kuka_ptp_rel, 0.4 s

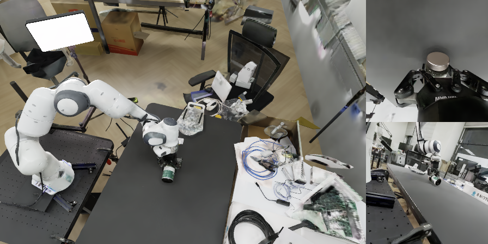R joints 56 44 -33 -108 8 139 109, 570 193 32, 2 -32 -95, 100 7 0, 64. Camera 770 -262 1188, -14 56 -81, 97 24 -1

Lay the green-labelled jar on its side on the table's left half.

PTP_REL {A1 -0.51, A2 1.17, A3 0.47, A4 0.80, A5 0.50, A6 -0.01, A7 0.14}
GRIP(39.7)
